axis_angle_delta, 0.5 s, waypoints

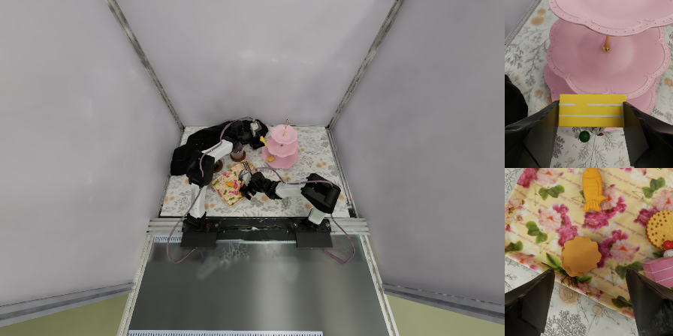R 206 62 58, 32 76 -57, 91 -40 -2, 75. L 475 -42 175, 29 -92 -28, -95 -30 1, 61. Camera -168 3 961, 49 2 -87, 0 -100 -2

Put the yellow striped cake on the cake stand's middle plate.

right position: 0.0 2.0 0.3; rotation: 0.55 -0.44 0.71 5.4; gripper: 7.4
left position: -0.5 -0.7 0.6; rotation: -0.24 0.33 -0.91 1.6; gripper: 5.4
